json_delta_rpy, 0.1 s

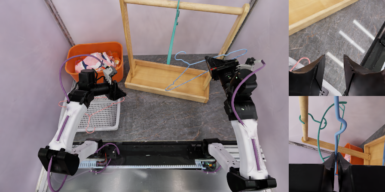R 299 -244 448, 99 10 3, 6 -35 -93, 4. L 253 151 263, 44 -79 -43, -75 -59 32, 34. Camera -175 10 956, 50 3 -86, 1 -100 -3

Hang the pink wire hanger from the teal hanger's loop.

{"right": {"position": {"x": 4.0, "y": -2.9, "z": 1.1}, "rotation": {"roll": -1.3, "pitch": 0.1, "yaw": -1.3}, "grip": 0.00}, "left": {"position": {"x": 1.2, "y": 8.5, "z": -3.6}, "rotation": {"roll": 2.3, "pitch": 0.4, "yaw": 0.3}, "grip": 0.39}}
